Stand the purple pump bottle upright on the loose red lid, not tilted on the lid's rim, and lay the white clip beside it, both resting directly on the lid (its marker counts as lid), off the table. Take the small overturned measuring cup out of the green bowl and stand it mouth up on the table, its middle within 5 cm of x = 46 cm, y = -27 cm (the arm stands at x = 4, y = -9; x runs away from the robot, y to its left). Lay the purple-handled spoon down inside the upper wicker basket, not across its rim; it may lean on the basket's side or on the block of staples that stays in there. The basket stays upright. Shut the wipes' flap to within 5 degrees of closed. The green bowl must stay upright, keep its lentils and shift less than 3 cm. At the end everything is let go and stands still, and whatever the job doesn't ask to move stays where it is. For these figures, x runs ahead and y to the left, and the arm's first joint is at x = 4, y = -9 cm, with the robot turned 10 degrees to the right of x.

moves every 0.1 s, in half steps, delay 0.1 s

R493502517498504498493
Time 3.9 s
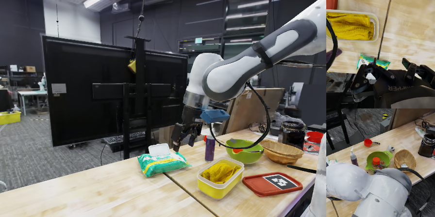C511 R521567393483598507430493429090e628461332

R487504535498506496493
R472506574495514492477
R460510607493518489483
R454512627491522485471
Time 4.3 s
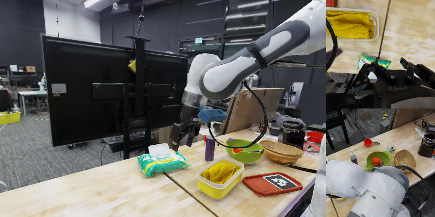C511 R519567399484598507427493432070e624461337

R452516631489522483481
R450516625489522483473
R451514615489520483479
R448510626487524483469
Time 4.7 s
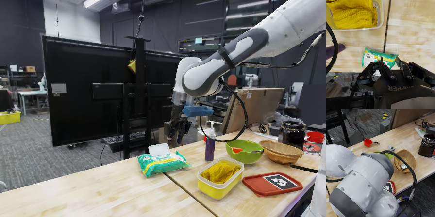C511 R513569416490599504421494439040e611461350

R443508642487526481478
R440508656485528481466
R437512664485528481475
R440518654485526483482
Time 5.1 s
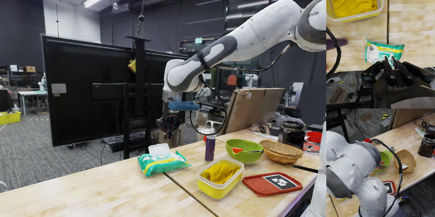C511 R506570435496600498414496450009e599466365

R443524640487524483492
R451524617489520485500
R458522597491518487500
R468514574495514490500
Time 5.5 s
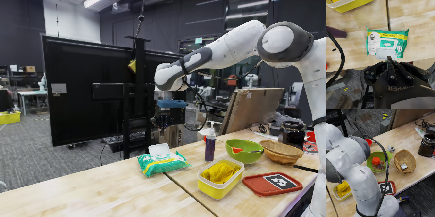C511 R499573452501600492409497459001e588476380

R480508557497510492500
R489502539499508492500
R498498524499506492500
R503496516500504494500
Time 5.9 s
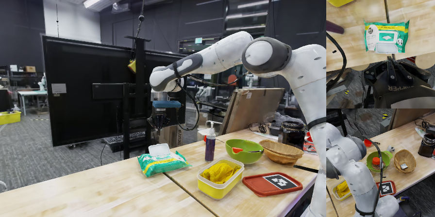C511 R496575458502599490408498462001e583482386

R505496512500502494500
R507496509500502494500
R509496509500502494500
R506498506
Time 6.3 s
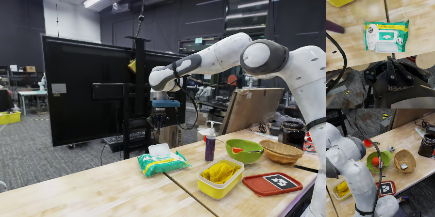C511 R496574458503599489407499462001e582483387

R504500506
hold
hold
hold
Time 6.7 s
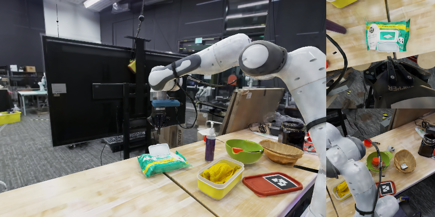C511 R497574459504599490407500463001e582484387

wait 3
R498518500504500500500
R496536502506500502500
R492568505510500505500
R489594507514500505500
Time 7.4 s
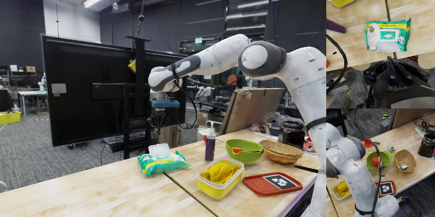C511 R496577460504600491407500463001e581485388

R493598508516500505500
R494590506516500505500
R500562494512500505500
R505536486510500505500
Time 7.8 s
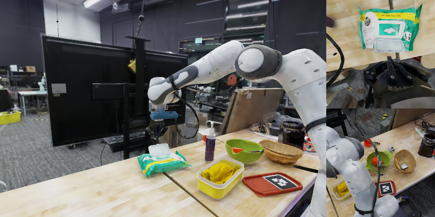C511 R494591461503600497407501463001e580486388

R514502469506500504500
R524478454506500504500
R531464440
R535458430
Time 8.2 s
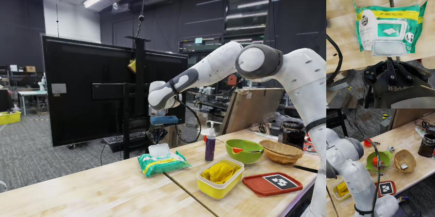C511 R495592458502600498407501463001e581484386

R537466431
R535478434
R538492429
R538504423
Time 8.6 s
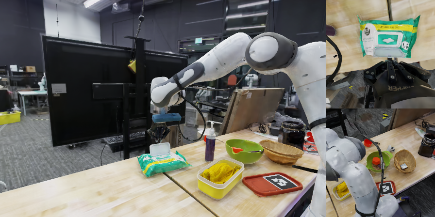C511 R498588451502600499407502462001e584479381

R538518421
R536530421
R531534434
R526536446
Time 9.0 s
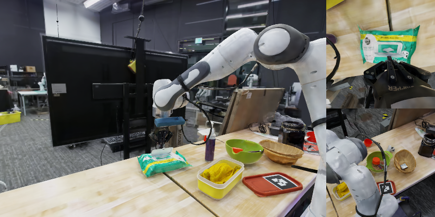C511 R502592442503600499407502462001e586475378

R521530461
R516524471
R512512477
R512510477
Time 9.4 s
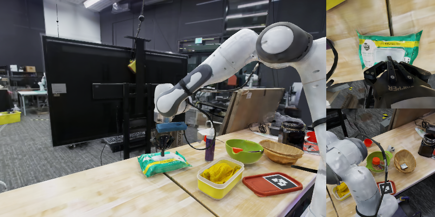C511 R503596440502600500407502462001e587475377

R514510477
R514510477
R514510477
R514510479
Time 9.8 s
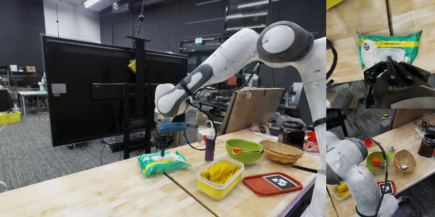C511 R503595440501600501407501463001e588474376

R514510479
R511510483
R509510487
R505510492
